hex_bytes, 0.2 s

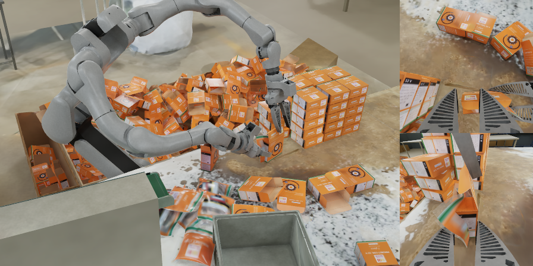R 277 1219 1645, 57 60 56, 68 5 -73, 50. L 357 1121 1688, 23 94 -26, -74 0 -67, 49. Camera 1270, 0 56 83, 100 0 0

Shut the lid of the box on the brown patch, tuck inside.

8008008008008008009B97468078127F77297E3981
